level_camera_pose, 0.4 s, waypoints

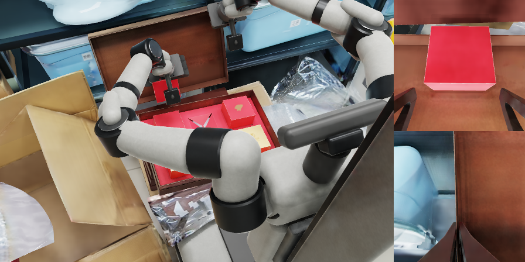R 74 866 965, -12 83 54, -96 4 -28, 3. L -99 979 841, -6 90 42, -96 6 -27, 89. Camera 1082, 0 84 55, 100 0 0
R519716491488583554404504472003 L475745460494590542404506473089

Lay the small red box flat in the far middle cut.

R519716491488583554404504472000 L474753465494590544404507473090
